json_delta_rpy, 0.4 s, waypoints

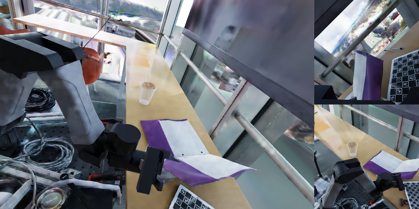R 511 -142 118, 98 -20 -7, -19 -71 -68, 44. Camera 298 -393 509, 29 80 -53, 95 -16 28

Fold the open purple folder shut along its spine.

{"arm": {"position": {"x": -9.6, "y": 83.0, "z": 38.2}, "rotation": {"roll": -15.6, "pitch": 3.7, "yaw": 4.8}, "grip": 0.61}}
